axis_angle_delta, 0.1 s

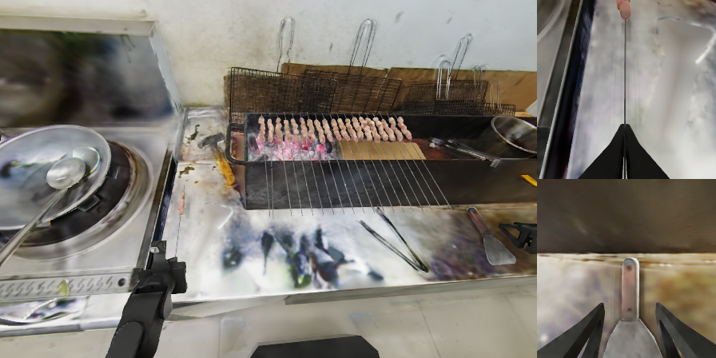R 468 -535 89, 77 1 -64, 1 -100 0, 50. L 431 475 42, 70 2 -72, 2 -100 -1, 2. Camera 277 270 667, 55 -9 -83, -7 -100 7

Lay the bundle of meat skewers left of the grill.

right gripper: 5.0
left position: -0.7 -0.6 -2.4; rotation: -0.02 0.98 -0.21 1.2; gripper: 0.0
